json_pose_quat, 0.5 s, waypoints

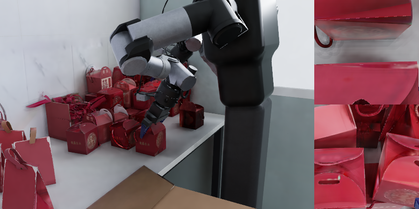R 427 -164 237, 77 -7 -64, -7 -100 2, 103. L 288 140 74, 52 0 -86, 0 -100 0, 97. Camera -323 1074 483, 50 -83 -25, -85 -52 0
{"right": {"position": [0.427, -0.164, 0.237], "rotation": [0.023, 0.905, -0.028, 0.424], "gripper": 0.103}, "left": {"position": [0.288, 0.140, 0.074], "rotation": [0.000, 0.963, 0.002, 0.268], "gripper": 0.097}}

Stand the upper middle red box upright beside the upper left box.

{"right": {"position": [0.425, -0.148, 0.237], "rotation": [0.021, 0.908, -0.025, 0.419]}, "left": {"position": [0.313, 0.140, 0.129], "rotation": [0.001, 0.958, 0.002, 0.286]}}
